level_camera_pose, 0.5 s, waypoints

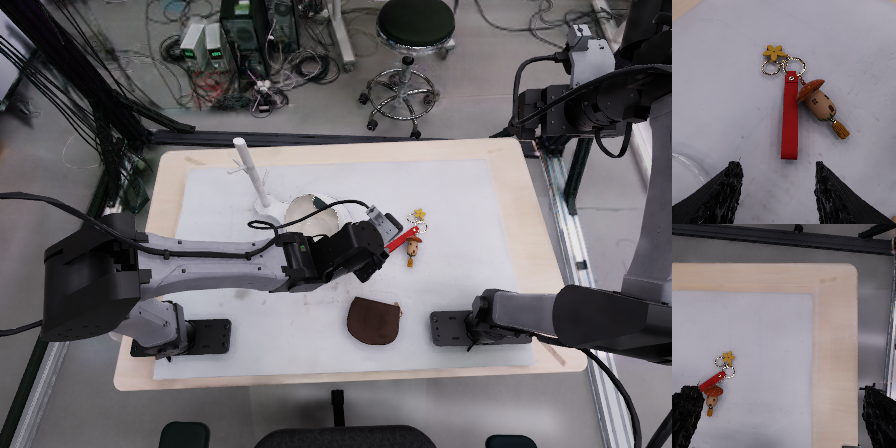R 323 422 355, -2 88 47, 100 1 3, 94. L 76 644 238, 57 68 46, 63 1 -78, 45. Camera 737, -1 92 40, 100 1 0
R581605339498588547600501503094 L519661309557568546563501422045

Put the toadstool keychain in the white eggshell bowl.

L522663309559566545561500420043
